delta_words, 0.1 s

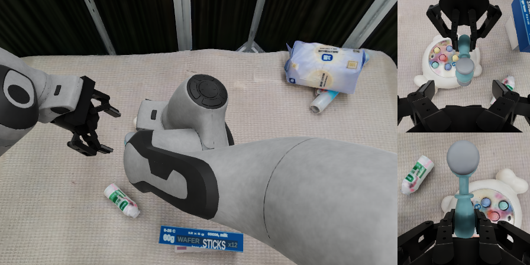R -100 693 237, -35 94 4, 11 0 99, 27. L -209 622 249, 50 86 -5, -10 0 -100, 85. Camera 844, 0 93 37, 100 0 0

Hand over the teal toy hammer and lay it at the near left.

R right 1 tipaway 0 close 13 L right 5 down 7 near 1 tipaway 0
